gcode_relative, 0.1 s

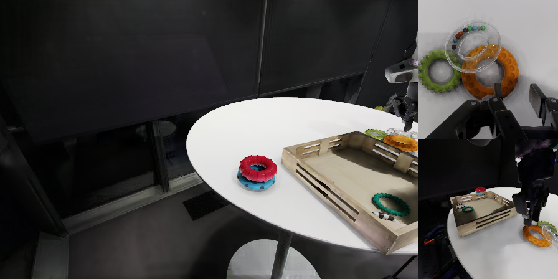R 437 -224 76, -6 -30 -95, -98 20 0, 37. Camera 278 557 360, 77 -42 -48, -50 -86 -4

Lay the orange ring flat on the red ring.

G91 G1 X0.0 Y0.0 Z0.0 A0.0 B0.3 C0.1 S37.1
